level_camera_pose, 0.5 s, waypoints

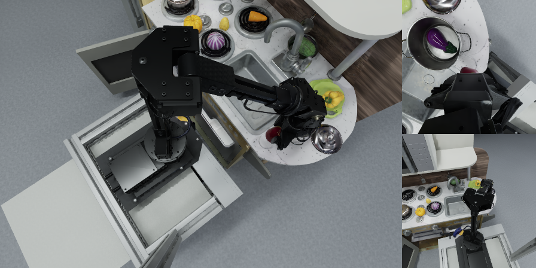R 193 513 150, -5 100 1, -29 -1 -96, 35. Camera 675, 0 96 28, 100 0 0
R548628288495600501471499404035

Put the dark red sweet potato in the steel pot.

R549625288498600501471500404000
